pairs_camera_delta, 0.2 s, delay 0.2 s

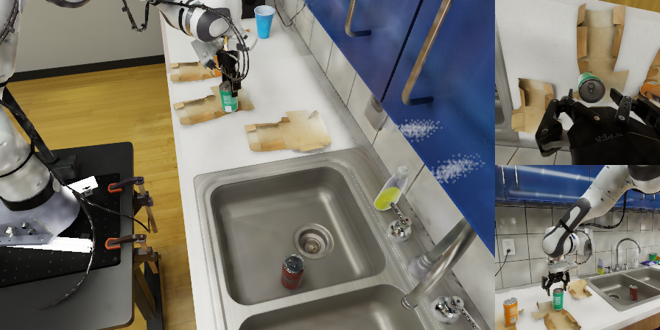R -60 -260 1129, 0 65 76, -38 -71 60, 87. Camera 789, 0 -64 -77

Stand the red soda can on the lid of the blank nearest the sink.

position x=+4 y=-22 z=-45 rotation rx=+0.3 ry=-0.1 rz=-0.6 grip=+1
